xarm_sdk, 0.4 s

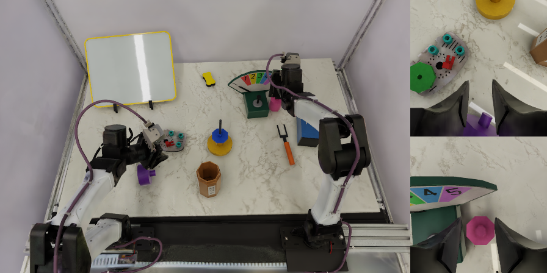R 531 -245 112, 85 -5 -52, -7 -100 -2, 43. L 256 179 119, 49 -71 -50, -83 -56 -1, 29. Camera -165 11 963, 50 3 -87, 0 -100 -3
right.set_servo_cartesian([531.2, -245.0, 112.4, -178.0, -58.7, -5.7])
right.set_gripper_position(422)
left.set_servo_cartesian([256.5, 179.5, 119.4, -178.5, -59.7, -57.1])
left.set_gripper_position(288)

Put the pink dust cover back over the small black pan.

right.set_servo_cartesian([522.9, -246.8, 77.6, -180.2, -55.0, -3.9])
right.set_gripper_position(412)
left.set_servo_cartesian([256.3, 179.4, 119.2, -178.6, -59.7, -57.0])
left.set_gripper_position(290)
